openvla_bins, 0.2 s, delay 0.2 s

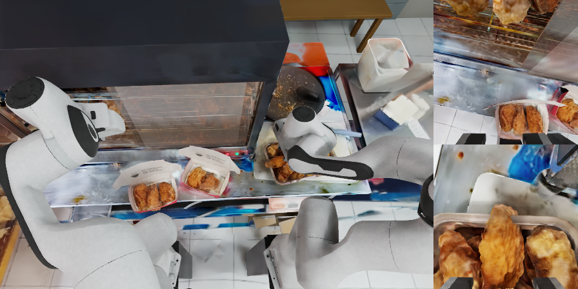R 275 35 1074, 0 47 88, -27 -85 45, 40. L -343 -15 725, -3 27 96, 97 -24 9, 24. Camera 1100, 1 -46 -89

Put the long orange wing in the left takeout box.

128 128 128 128 128 128 132 129 128 128 128 128 128 80
